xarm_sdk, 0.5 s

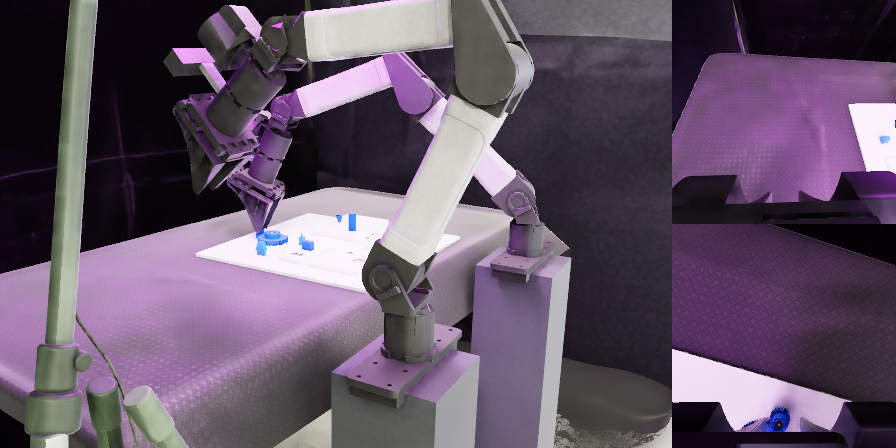R 502 -97 33, 40 12 -91, 27 -96 -1, 35. L 311 266 199, 75 -1 -67, 0 -100 1, 28. Camera -328 951 382, 51 -82 -25, -85 -53 0
right.set_servo_cartesian([501.6, -97.0, 33.2, -179.3, -25.0, 15.4])
right.set_gripper_position(400)
left.set_servo_cartesian([311.2, 266.1, 199.3, 178.9, -48.2, 0.7])
left.set_gripper_position(319)

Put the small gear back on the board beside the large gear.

right.set_servo_cartesian([501.3, -94.4, 33.6, -179.5, -25.1, 16.5])
right.set_gripper_position(413)
left.set_servo_cartesian([311.3, 266.0, 199.2, 178.8, -48.2, 0.8])
left.set_gripper_position(314)
